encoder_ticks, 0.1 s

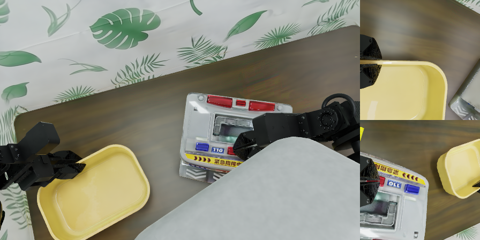R joints 22 -42 18 -160 35 64 78, 212 -115 165, 10 52 -85, 98 -19 0, 0. L joints 0 66 -23 -121 12 40 -58, 304 237 66, -4 -49 -87, -97 -18 14, 3. Camera 164 31 892, 20 -7 -98, -31 -95 0
2293,1565,2249,230,2443,2773,2934,0,2052,2799,1791,669,2180,2506,1386,3

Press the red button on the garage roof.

2305,1571,2243,239,2439,2759,2926,0,2027,2793,1739,638,2136,2496,1359,0
